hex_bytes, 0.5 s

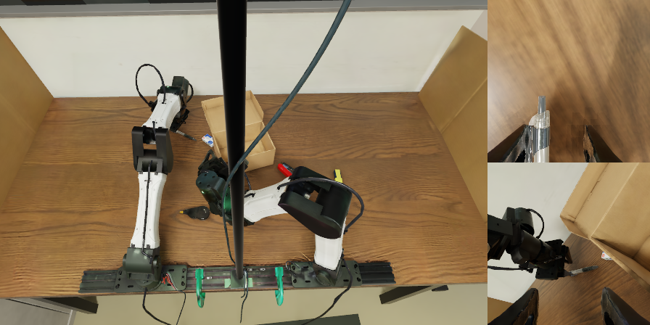R -83 738 511, -14 17 98, 57 82 -7, 41. L -276 886 767, -31 91 29, 50 -10 86, 36. Camera 907, 1 83 55, 100 -1 0

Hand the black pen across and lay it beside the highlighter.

7407609688BA86A8F187981D7977F58177BE84B9A4
